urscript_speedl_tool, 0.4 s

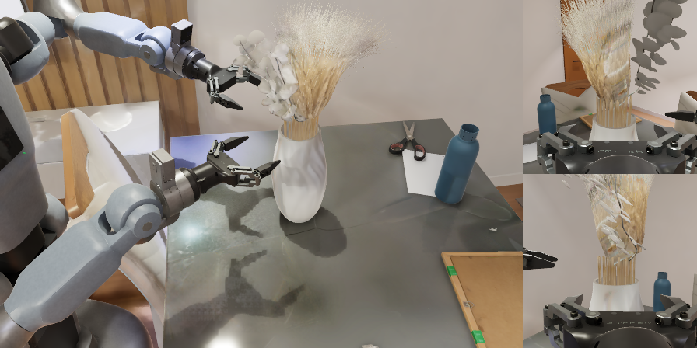R -4 565 760, 79 0 62, 62 0 -79, 103. L -17 525 891, 81 18 -57, -57 0 -82, 103. Camera 816, -1 64 77, 100 2 0

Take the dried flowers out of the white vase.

speedl(in_tool([-0.001, 0.001, 0.000, 0.00, 0.00, 0.00]), a=5) # right
rq_move(0) # right
speedl(in_tool([0.039, 0.001, 0.161, -0.02, 0.01, -0.01]), a=5) # left
rq_move(0) # left
